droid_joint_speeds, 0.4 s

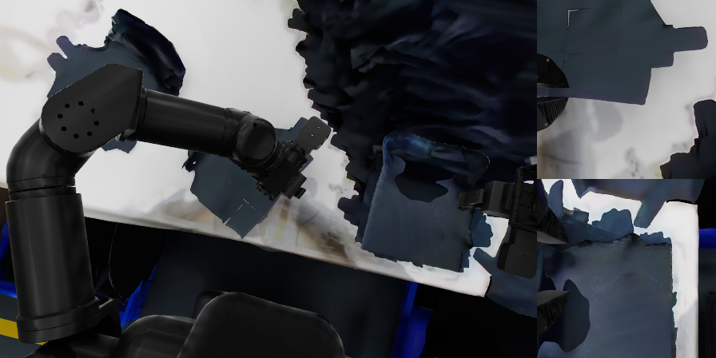R joints -78 -73 74 -93 23 -70 74, 395 -376 150, 10 -1 -99, 1 100 -1, 49. L joints 72 160 55 -104 159 30 50, 373 17 56, 8 -4 -100, -46 -89 0, 9. Camera 161 6 992, 23 5 -97, 22 -98 0

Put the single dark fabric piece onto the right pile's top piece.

[-0.05, 0.27, 0.10, -0.35, -0.26, 0.60, 0.35, 0.47, 0.21, 0.14, 0.08, 0.18, -0.10, -0.04, 0.02, 0.62]
